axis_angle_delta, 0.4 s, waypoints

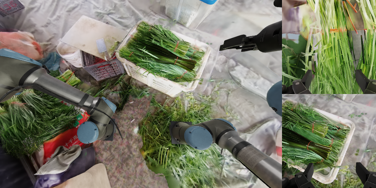R 378 -357 630, 50 2 -86, 0 -100 -2, 87. L 425 933 101, 0 0 -100, -69 -72 0, 88. Camera 77 2 942, 28 3 -96, 4 -100 -2

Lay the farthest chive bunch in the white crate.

right gripper: 8.7
left position: -0.6 -0.7 -6.8; rotation: -0.82 0.26 0.51 0.2
